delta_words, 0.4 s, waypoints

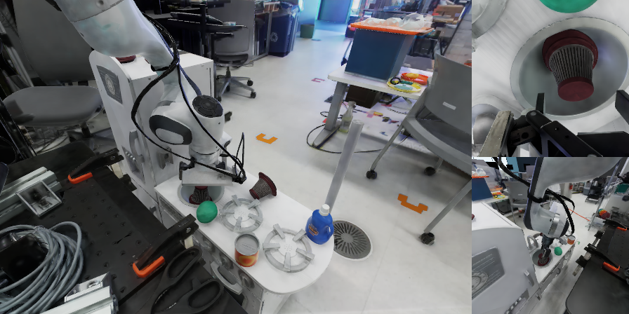R -102 549 602, -13 95 30, -98 -9 -15, 78. Camera 595, 2 59 81, 100 -3 0

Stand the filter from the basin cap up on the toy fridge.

R left 7 down 43 away 13 tipleft 1 close 18
